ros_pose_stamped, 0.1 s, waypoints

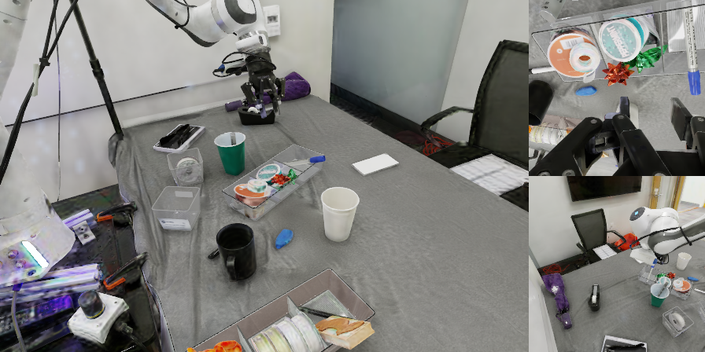R 640 83 215, -6 -51 -86, 99 10 -13, 43. Camera 244 -727 617, 34 75 -57, 89 -45 -6
pose: {position: {x: 0.6400, y: 0.0835, z: 0.2151}, orientation: {x: 0.635, y: 0.725, z: -0.222, w: 0.151}}
gripper: {position: 0.0433}

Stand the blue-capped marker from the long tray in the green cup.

pose: {position: {x: 0.7043, y: 0.0156, z: 0.1951}, orientation: {x: 0.574, y: 0.817, z: -0.056, w: 0.005}}
gripper: {position: 0.0444}
